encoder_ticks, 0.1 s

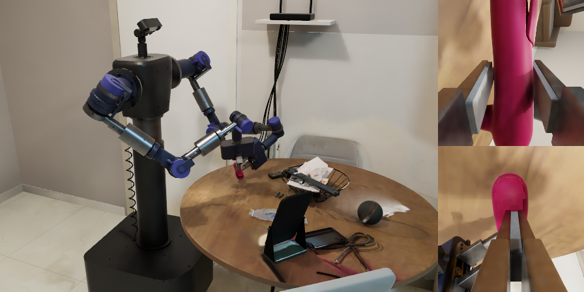R joints 142 -97 -115 -69 36 103 114, 403 70 106, -5 35 -94, -88 -45 -12, 0. L joints 55 92 -91 -66 -66 111 -1, 381 131 73, -50 -74 -44, -26 -36 90, 29. Camera 937 -1678 887, -32 88 -34, 94 34 0
3667,942,741,1268,2454,3225,3339,0,2672,3094,1015,1296,1303,3311,2039,29

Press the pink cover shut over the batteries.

3667,941,737,1285,2453,3210,3331,0,2672,3096,1016,1295,1302,3314,2037,0
